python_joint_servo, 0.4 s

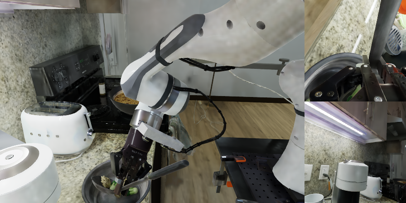R joints 64 44 -64 -131 105 111 -14, 562 133 69, 30 63 -71, 72 34 60, 19. Camera 462 489 491, 4 -91 -41, -100 -5 0
arm.servo_j([1.117, 0.762, -1.123, -2.288, 1.830, 1.940, -0.249])
arm.gripper.move(0.019)

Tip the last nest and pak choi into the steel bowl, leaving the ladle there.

arm.servo_j([0.888, 0.734, -1.007, -2.345, 1.992, 1.650, -0.521])
arm.gripper.move(0.000)
